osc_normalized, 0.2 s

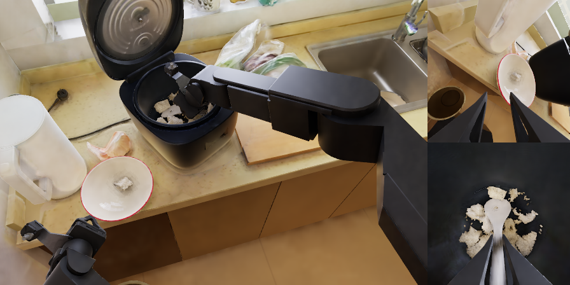R 660 -4 124, 38 27 -89, 56 -83 -1, 16. L 408 284 102, 78 0 -62, 42 -74 53, 40. Camera 113 71 773, 54 -15 -83, -27 -96 0

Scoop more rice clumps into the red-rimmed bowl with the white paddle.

[0.010, 0.014, 0.004, 0.031, -0.049, 0.010, 1.00, 0.000, 0.000, 0.000, 0.000, 0.000, 0.000, 0.20]
